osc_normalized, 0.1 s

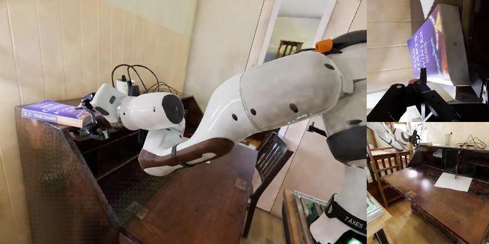R 826 215 276, 93 -7 -35, -35 2 -94, 60. Camera 353 589 505, 32 -89 -33, -90 -39 17

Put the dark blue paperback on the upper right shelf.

[0.000, 0.000, 0.000, 0.000, 0.000, 0.000, -0.39]
